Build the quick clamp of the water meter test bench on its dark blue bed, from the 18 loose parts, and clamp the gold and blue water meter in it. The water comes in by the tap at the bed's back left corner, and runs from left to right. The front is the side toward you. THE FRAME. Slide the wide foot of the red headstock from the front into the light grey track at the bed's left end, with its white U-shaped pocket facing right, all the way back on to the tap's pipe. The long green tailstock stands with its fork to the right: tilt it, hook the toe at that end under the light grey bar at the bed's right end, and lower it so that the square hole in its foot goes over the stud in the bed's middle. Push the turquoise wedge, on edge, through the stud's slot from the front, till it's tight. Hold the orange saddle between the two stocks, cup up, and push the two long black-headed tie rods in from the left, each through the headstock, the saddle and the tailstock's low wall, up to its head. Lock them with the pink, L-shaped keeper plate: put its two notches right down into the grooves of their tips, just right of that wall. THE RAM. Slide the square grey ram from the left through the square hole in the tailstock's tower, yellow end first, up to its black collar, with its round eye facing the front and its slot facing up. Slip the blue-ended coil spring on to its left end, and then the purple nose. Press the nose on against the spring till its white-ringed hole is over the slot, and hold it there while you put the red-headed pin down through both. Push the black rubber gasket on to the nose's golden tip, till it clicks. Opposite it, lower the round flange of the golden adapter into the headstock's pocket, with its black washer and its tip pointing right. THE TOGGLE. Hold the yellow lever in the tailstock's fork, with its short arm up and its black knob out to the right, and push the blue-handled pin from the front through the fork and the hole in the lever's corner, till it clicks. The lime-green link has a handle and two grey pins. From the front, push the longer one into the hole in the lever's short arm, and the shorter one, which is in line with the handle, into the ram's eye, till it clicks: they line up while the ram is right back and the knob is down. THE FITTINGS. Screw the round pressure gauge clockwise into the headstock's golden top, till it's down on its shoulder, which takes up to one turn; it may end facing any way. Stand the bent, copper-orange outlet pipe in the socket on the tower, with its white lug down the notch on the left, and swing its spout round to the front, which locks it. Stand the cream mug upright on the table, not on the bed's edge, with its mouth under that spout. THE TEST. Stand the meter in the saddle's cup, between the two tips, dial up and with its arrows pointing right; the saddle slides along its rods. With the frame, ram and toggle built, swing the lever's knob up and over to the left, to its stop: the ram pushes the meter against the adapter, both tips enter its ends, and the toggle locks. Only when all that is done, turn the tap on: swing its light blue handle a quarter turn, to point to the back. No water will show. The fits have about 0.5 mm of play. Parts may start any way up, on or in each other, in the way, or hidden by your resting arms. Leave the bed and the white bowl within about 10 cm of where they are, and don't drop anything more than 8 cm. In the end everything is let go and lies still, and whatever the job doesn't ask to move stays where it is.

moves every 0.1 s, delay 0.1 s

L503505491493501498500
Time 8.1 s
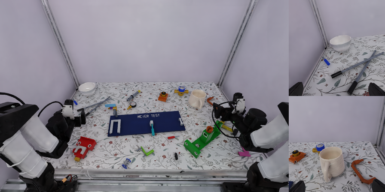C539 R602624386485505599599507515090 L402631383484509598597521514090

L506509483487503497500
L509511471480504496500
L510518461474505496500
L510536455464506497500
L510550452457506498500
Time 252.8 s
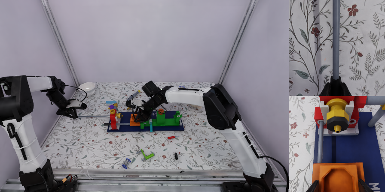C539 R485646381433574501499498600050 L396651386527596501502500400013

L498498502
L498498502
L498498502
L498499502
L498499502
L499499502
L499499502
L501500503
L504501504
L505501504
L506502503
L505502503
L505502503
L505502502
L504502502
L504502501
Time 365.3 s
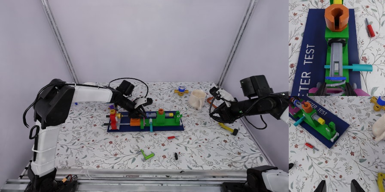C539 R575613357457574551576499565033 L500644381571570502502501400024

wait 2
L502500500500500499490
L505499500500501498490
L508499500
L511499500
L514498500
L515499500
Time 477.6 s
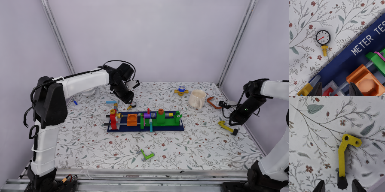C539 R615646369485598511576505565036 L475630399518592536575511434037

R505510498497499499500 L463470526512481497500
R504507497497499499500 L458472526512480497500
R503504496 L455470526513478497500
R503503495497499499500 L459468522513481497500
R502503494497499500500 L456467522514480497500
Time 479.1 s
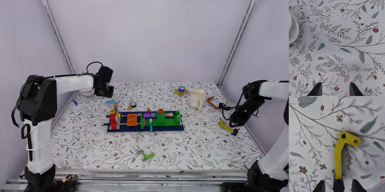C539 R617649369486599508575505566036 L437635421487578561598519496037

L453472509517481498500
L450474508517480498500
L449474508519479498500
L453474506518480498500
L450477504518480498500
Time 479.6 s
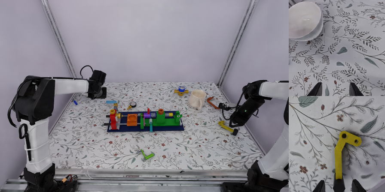C539 R617649369486599508575505566036 L422640423475572565597517518037

L449476505519479498500
L452478503518481498500
L449480501518480499500
L449483501519480499500
L452486499518481499500
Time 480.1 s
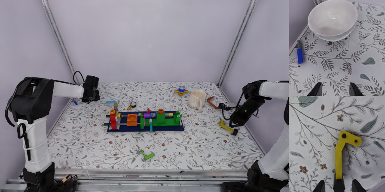C539 R617649369486599508575505566036 L408644424463564567591512539037

L451491499517481499500
L453495499516482500500
L456499498514484500500
L467498497510488501500
L472496498509490501500
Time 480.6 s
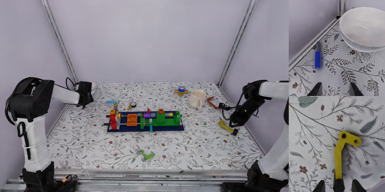C539 R617649369486599508575505566036 L394648423451556567583504556037

L476492500509491501500
L475495499508491501500
L475498497506491501500
L478495496504493501500
L482493497504494502500
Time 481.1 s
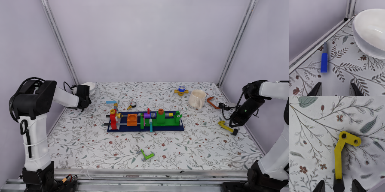C539 R617649369486599508575505566036 L388652423447552567579500562037

L483492497503495502500
L483495496502495502500
L482498495501495502500
L482498495500494502500
L484496495501495502500
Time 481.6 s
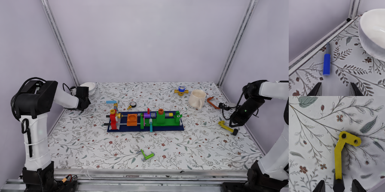C539 R617649369486599508575505566036 L386654423446551567578499563037

L486493495501495502500
L487489496502496502500
L487489496502496502500
L487489496501496502500
L487489496501496502500
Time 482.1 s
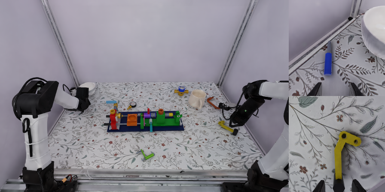C539 R617649369486599508575505566036 L386655423445551566577499564037

L488490496501496501500
L493490497
L498491498
L501490500
L501491500
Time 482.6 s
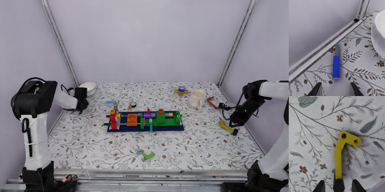C539 R617649369486599508575505566036 L382654422442551564575501567037

L502493501
L502497501
hold
L501502500
L501501501
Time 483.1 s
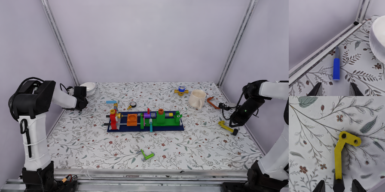C539 R617649369486599508575505566036 L382652422442550564574500567037

L501501501
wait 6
R500508503502500500500
R499515506503500500500
R498522505
R496527500
R496528495
R496525494496500501500
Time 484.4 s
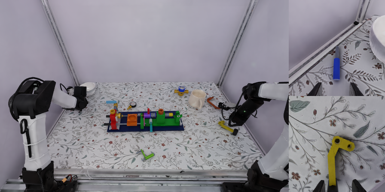C539 R618651371488598513575501566036 L382652422442550564574500567037

R496523494496500501500
R495522494497500501500
R495521493496500501500
R494522491495500502500
R494522490495500502500
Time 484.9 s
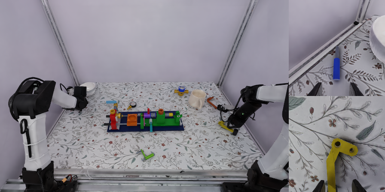C539 R618655372488598513575501566036 L382652422442550564574500567037

R494522489495500502500
R494519488495500502500
R494516490495500502500
R495514490495500502500
R495514490495500502500
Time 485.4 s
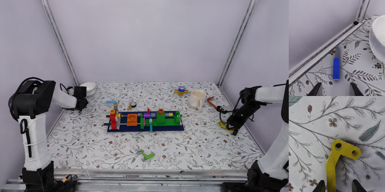C539 R617657371488599512575501566036 L382652422442550565574500567037

R495514490495500502500
R494513490495500502500
R495512491496500501500
R496507494
R498503498
hold
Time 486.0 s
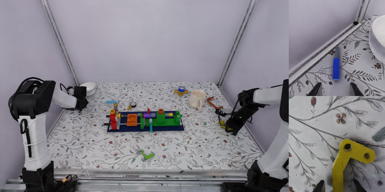C539 R616660369487599508575505566036 L382652422442550565574500567037

R500499500500500500464
R500498500500500500464
R500498499500500500480 L497505505
R500499499500500500490 L494509510501501501500
R500499499500500500490 L491514512
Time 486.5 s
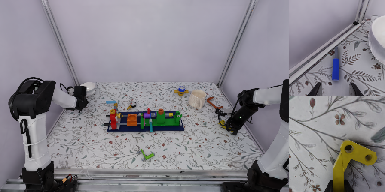C539 R616660369487599509575504566011 L382652423443550565575499567037

R500499499500500500490 L489516509
L486514506
L488507504
L489504505
L490504504
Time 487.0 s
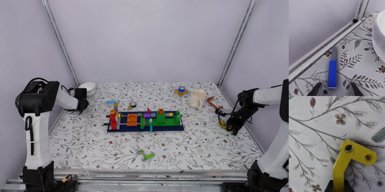C539 R616661369487599509575504566011 L381658426443550566575499566037

L490505504
L489507503498499501500
L489508502
L489508502
L490508499
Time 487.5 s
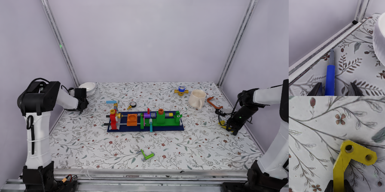C539 R616661369487599509575504566011 L380658428443549566575498566037

L492507498
L493504498
L493503498
L493503498
L493503498
L494503498
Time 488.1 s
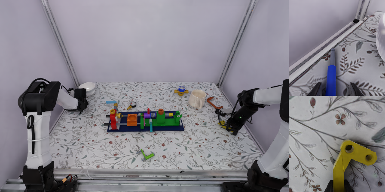C539 R616661369487599509575504566011 L379660428443550566575499566037

L496502499
L498501499
hold
L500500500500500500463
L500500500500500500463
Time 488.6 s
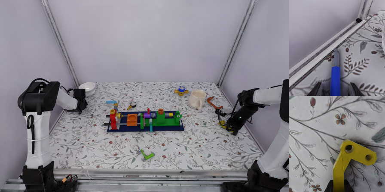C539 R616661369487599509575504566011 L377660428442550565575500566029

L500500500500500500480
L500500500500500500490
L500500500500500500489
L500500500500499500489
R499495499499501501490 L507489495500499499490
R498491497498502501490 L515477490499499498490
R494488500 L524467485500500498490
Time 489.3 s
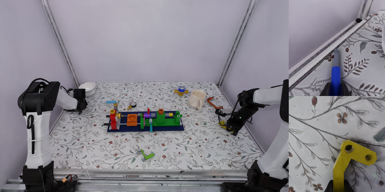C539 R616660368486599508575505566011 L377660428442550565575500566012

R491486507 L532458480501501497490
R489485513502502500490 L537453479503502497490
R491486516503501499490 L529463482502501498490
R488488519504502499490 L527470480501500498490
R484489522504502499490 L528474477500500498490
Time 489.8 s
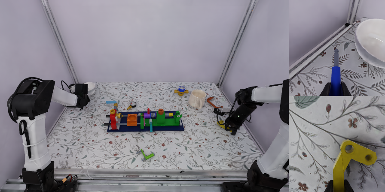C539 R612658368486599505576508565011 L388648424447550568578497563012

R480490526504501499490 L532473473500501498490
R484491523503501499490 L527473477
R485496522502502499490 L530471478502501498490
R484502520501502500490 L529473476502500498490
R481506521 L533474472501500498490
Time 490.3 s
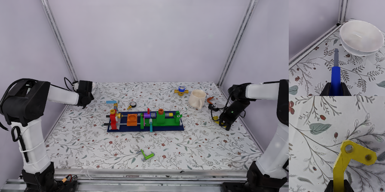C539 R605654373486599509575505566011 L398640420451551571580494559012

R484507519 L526478475
R489509518501501499490 L528477475501500498490
R493509517 L528479474501500498490
R493510517502500499490 L531477471501500498490
R495510516 L525479475
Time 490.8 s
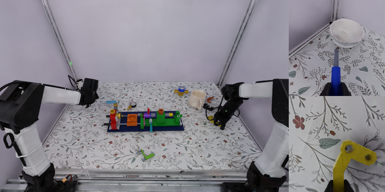C539 R599656375485599507575507566011 L410632414456551574582491556012

R498510516 L528480474502500499490
R500509515 L527480474502500498490
R501509514 L531477472502501498490
R501509513 L526478476503500498490
R501509512 L529476478503501498490
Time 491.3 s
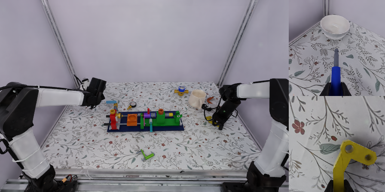C539 R598657376485599507575506566011 L423628407461552576585488551012

R501510510500501499490 L529476480504501497490
R501511508 L534474479504502497490
R500511508 L530475481504502497490
R501509509500500499518 L518479485504500498490
R501508509501500499518 L503484490503498499490
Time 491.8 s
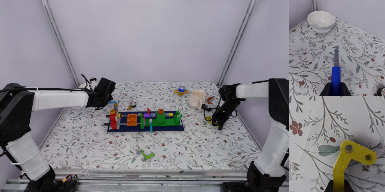C539 R598658376485599507575507566011 L437623402469552580588484544012

R501508509501500499516 L494487492502496500490
R501508509 L494487493502497500490
R501508509 L495486493503497500490
R501507508 L495485494503497500490
R501498505500500499500 L509484487503498499490
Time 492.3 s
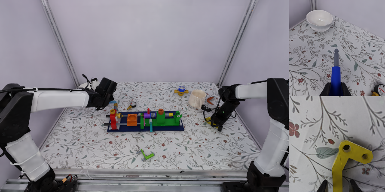C539 R598660377485599506575507566027 L438622401469551580588484545012

R503489502 L524486481503500498490
R503483499499500499500 L537489477502502498490
R503486496 L530495481
R504481494 L527496483500502498490
R504478494 L527499483500501498490
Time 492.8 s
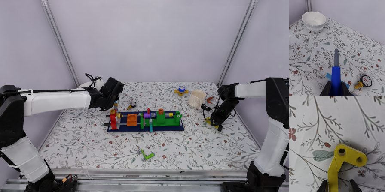C539 R599659378486599506575507566027 L448616395472549583588479542012

R505473494 L535497481500503498490
R504474495 L533500483500503499490
R504473497502500500500 L533506484499503500490
R503473499 L532512484498503501490
R504472500503500501500 L537513483498503501490
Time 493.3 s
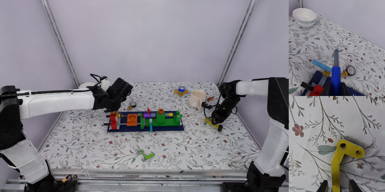C539 R599655378486599505575508566027 L460611389479547585588472537012

R504475500503500501500 L532513485498503501490
R504473498506501502516 L534512484499503500490
R504471497508502503516 L533513484499503500490
R503468497510503505511 L538513483499504500490
R502473495508503505500 L533514485499503501490
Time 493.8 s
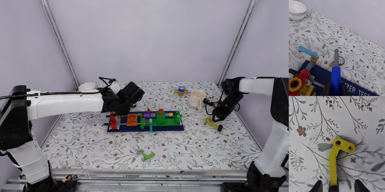C539 R600648380486598510576505565043 L473611383486547587589468532012

R502480490508504506500 L534515484499504500490
R502487486508505507500 L534517485499503500490
R503488483510507507500 L539517484500504500490
R503487489510506506500 L533517487500503501490
R502486494512506507500 L535519484500504501490
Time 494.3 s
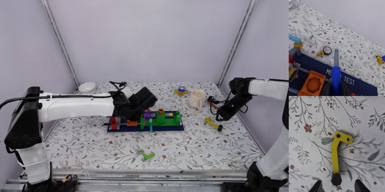C539 R601643376482597519579503561043 L488611377494547588589462526012

R502489495513507507500 L535519484500504501490
R503493491513508508500 L540519483500504500490
R502492493512506507500 L532520486500504502490
R501490497514506507500 L533522484499504502490
R501492498514506507500 L534524484500504502490
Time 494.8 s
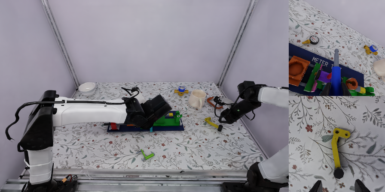C539 R603641372478592531583501555043 L502614371501546589589458520012

R502494494515507508500 L541523483500505500490
R502493496513506507500 L532524486500504501490
R502492498514506507500 L533526484500504501490
R501493499515506507500 L536526484500504500490
R501496496515507508500 L542526483501505499490
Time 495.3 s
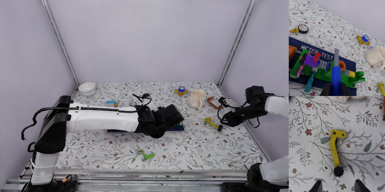C539 R604641370476586544587499548043 L514618365508546589589456515012

R501495497513506507500 L532526486500504500490
R502494500515506507500 L532528485500504500490
R503496500516506507500 L535528484500505499490
R503499497516507507500 L538528484501505499490
R503498498517507507500 L538535484501505499490
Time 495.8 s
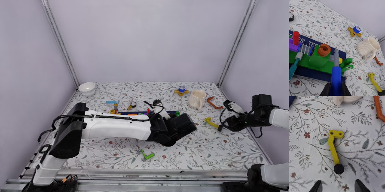C539 R605643366475579556591500540043 L527622360515544588587452510012

R503496502517506506500 L536538483500505500490
R503496503516506505500 L534536484500505500490
R502495504514504504500 L526529488500504501490
R502496505513503503500 L522527490500503501490
R502496506512503502500 L519525491500503501490
